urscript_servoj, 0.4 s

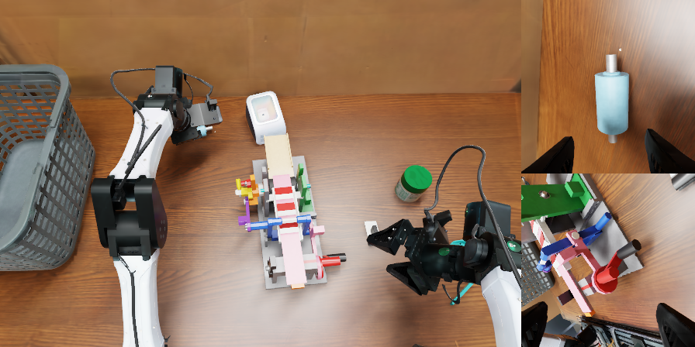R joints -19 64 48 -67 -44 20, 215 -198 175, 32 62 -72, -48 -55 -68, 83. L joints -1 141 127 -48 2 72, 593 225 89, 47 -4 -88, -85 -27 -45, 51. Camera 20 36 866, 48 0 -88, -2 -100 -1
servoj([-0.3242, 1.1245, 0.8448, -1.1748, -0.7720, 0.3542]) # right
rq_move(38) # right
servoj([-0.0178, 2.4673, 2.2147, -0.8294, 0.0284, 1.2641]) # left
rq_move(122) # left

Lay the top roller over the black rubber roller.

rq_move(37) # right
servoj([-0.0023, 2.4764, 2.1963, -0.8157, 0.0437, 1.2831]) # left
rq_move(119) # left
